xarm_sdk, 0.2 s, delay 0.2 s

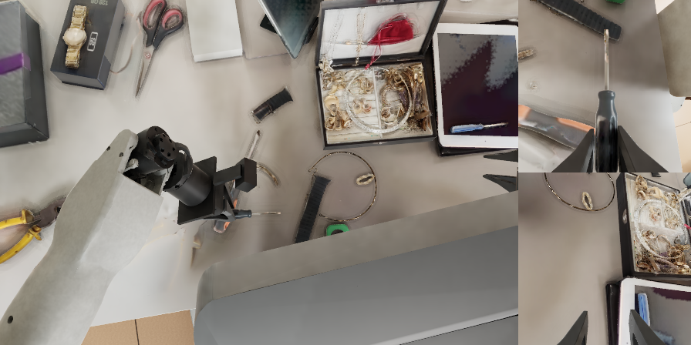R 256 -356 108, 41 61 -67, 90 -19 38, 31. L 286 84 81, -41 -43 -81, -91 21 35, 18. Camera 161 60 992, 19 -5 -98, -23 -97 0
right.set_servo_cartesian([256.0, -355.7, 108.4, 150.3, -39.1, 98.1])
right.set_gripper_position(291)
left.set_servo_cartesian([286.0, 84.0, 81.1, 156.6, -28.4, -91.4])
left.set_gripper_position(174)

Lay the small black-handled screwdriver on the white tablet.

right.set_servo_cartesian([256.0, -355.4, 108.3, 150.3, -39.2, 98.2])
right.set_gripper_position(304)
left.set_servo_cartesian([327.4, -1.9, 102.4, 150.1, -27.8, -97.3])
left.set_gripper_position(0)
